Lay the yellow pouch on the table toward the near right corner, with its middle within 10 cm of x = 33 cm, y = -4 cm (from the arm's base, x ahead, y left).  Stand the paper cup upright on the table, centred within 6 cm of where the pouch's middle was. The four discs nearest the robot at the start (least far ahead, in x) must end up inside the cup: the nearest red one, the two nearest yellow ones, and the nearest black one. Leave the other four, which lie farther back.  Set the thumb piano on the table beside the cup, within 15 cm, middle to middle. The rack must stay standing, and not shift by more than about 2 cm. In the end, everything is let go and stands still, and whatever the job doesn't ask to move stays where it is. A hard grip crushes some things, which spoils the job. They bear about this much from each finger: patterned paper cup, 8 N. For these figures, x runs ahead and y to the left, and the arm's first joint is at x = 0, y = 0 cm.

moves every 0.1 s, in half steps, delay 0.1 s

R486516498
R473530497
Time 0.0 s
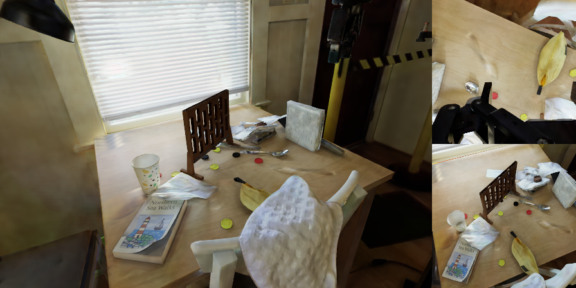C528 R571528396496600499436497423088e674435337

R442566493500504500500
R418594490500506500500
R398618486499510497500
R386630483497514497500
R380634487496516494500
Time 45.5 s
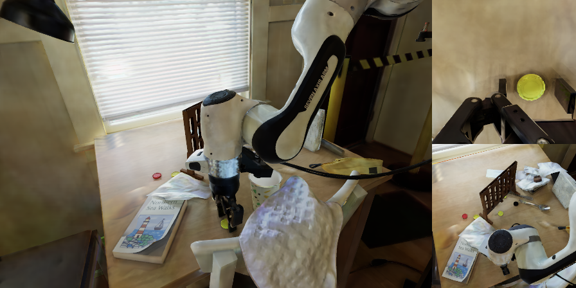C528 R500623368500600499543499410058e592485386

R501498498500500500460
R501498498500502500460
R501498498500502500460
R501498498500502500462
R503500497500502500471
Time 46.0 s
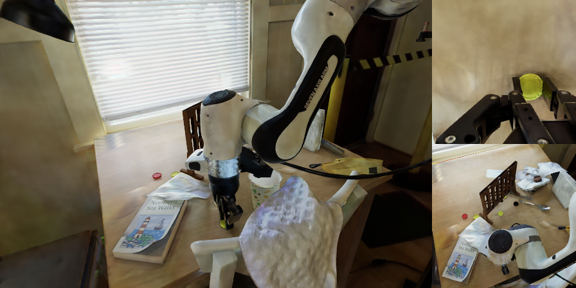C528 R500623368500600499543499410029e592485386

R503500497500502500471
R503500497500502500471
hold
hold
hold
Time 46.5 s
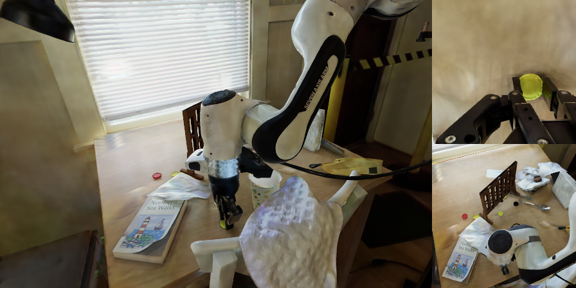C528 R500623368500600499543499410029e592485386

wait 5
R504476500
R504454502
R514406508501506498490
R527362518501512498490
R554332531502520496490
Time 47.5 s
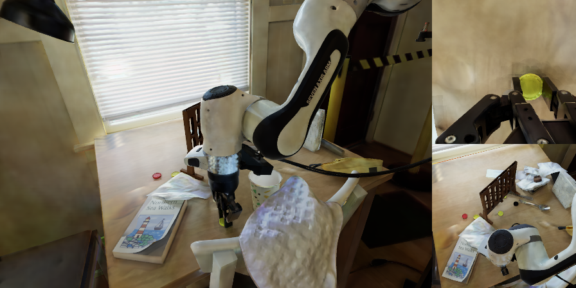C528 R499618367498600499542500409029e594481386

R579318539502526494490
R613332551503530493490
R636352558503530493490
R650410562503528493490
R652460563502524494490
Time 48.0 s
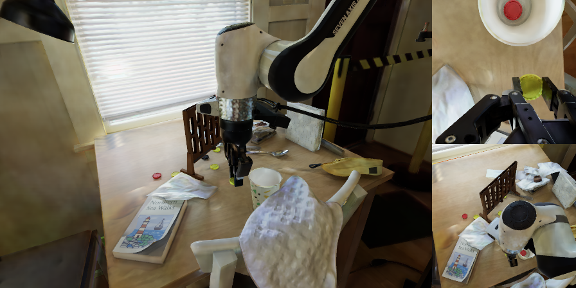C528 R510590375498600499527500404029e609460386

R618522544502516496490
R583564525499510497490
R544578509498506499490
R516580504
R496566500
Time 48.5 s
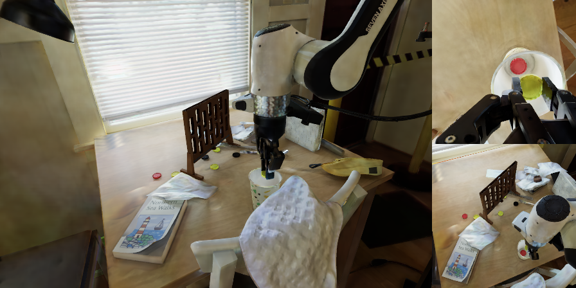C528 R530595383501600500518500402029e618453385

R486552498
R482532501
R480514507
R478504511
R478500511
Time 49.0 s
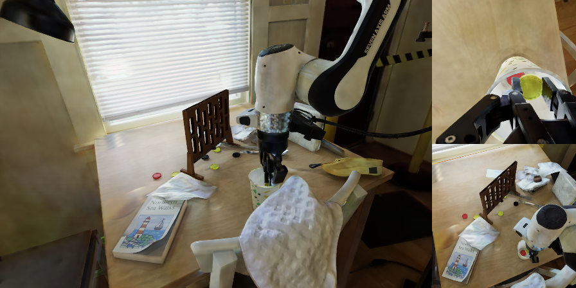C528 R531603381501600499518499402029e614456387

R478500511
R481502509
R484502508
R490504504
R495504502
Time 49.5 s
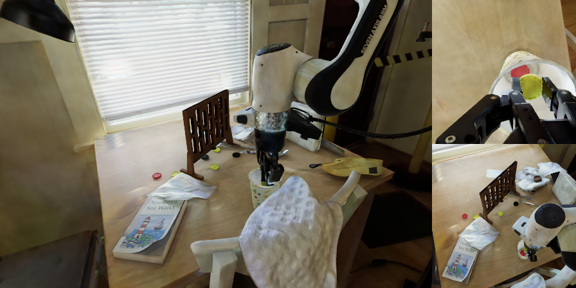C528 R529603382500600500518500402029e614457387

hold
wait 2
R504498502
R504498502
R504498502
hold
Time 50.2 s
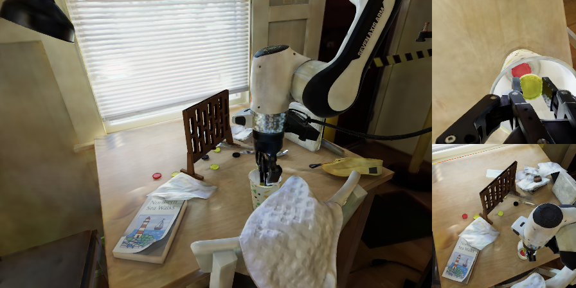C528 R528604382500600500518500402029e613458387

hold
hold
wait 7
R500476500500500500514
R500454500500500500511
R500422504500500500511
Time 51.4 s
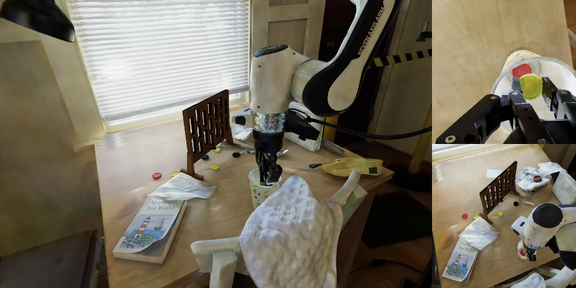C528 R528603383500600500518500402032e614457387

R501396507497500501505
R499404545496506505500
R499424582494510508500
R494466619494516515500
R488500640490520520500
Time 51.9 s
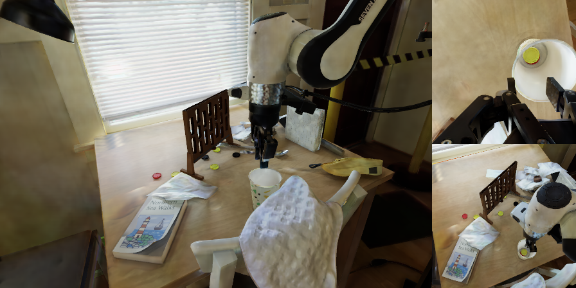C528 R526587391497600502515502401040e621451385

R478528649489520526500
R466548650488518530500
R459564647489516532500
R453572645488514534500
R451580646492514536500
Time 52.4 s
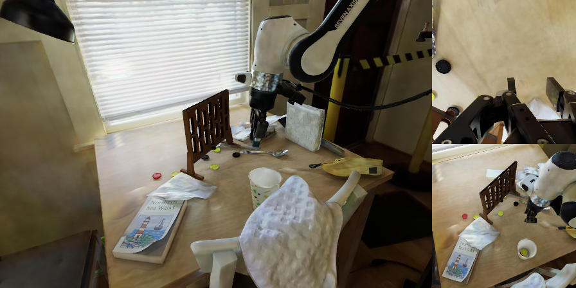C528 R525590421484599502503502400040e624455395

R448584647494512534500
R450588642496514531500
R451590635497514529500
R454588611497510523500
R460586592498506516500
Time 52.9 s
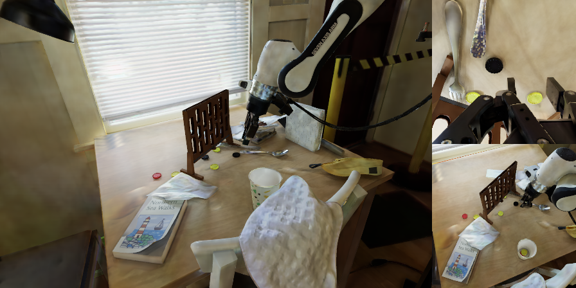C528 R520603448469595503495501400040e623471410

R467572558497504512500
R470560535498502510500
R477540519499502508500
R482524512500502506500
R485514509500502506500
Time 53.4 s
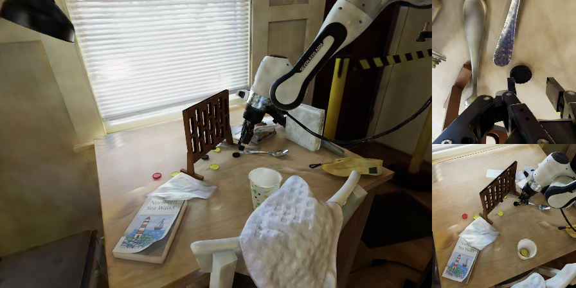C528 R517613456465594502493500400040e621483416

R488510508500502506500
R491510507
R491512505
R494512504
R496510505
